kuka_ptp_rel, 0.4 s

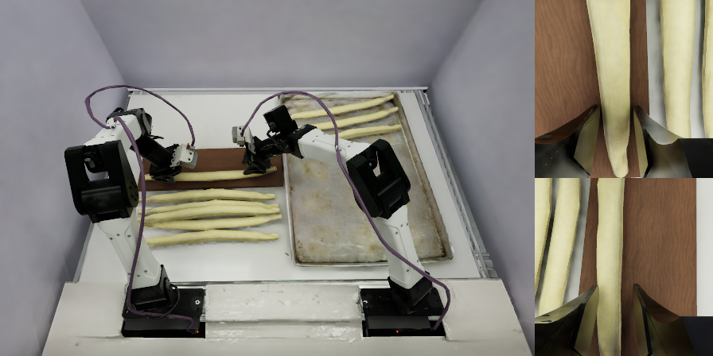R joints 35 132 100 -17 -46 -45, 389 106 64, -6 85 -53, 99 10 6, 35. L joints 10 118 87 -65 28 105, 373 325 42, -1 -48 -88, -100 4 -1, 35. Camera -109 45 859, 50 -1 -87, -1 -100 1

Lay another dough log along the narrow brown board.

R: PTP_REL {A1 0.03, A2 -0.16, A3 -0.61, A4 0.75, A5 0.06, A6 0.25}
R: GRIP(34.0)
L: PTP_REL {A1 0.08, A2 0.04, A3 -0.06, A4 0.04, A5 -0.01, A6 0.07}
L: GRIP(34.0)
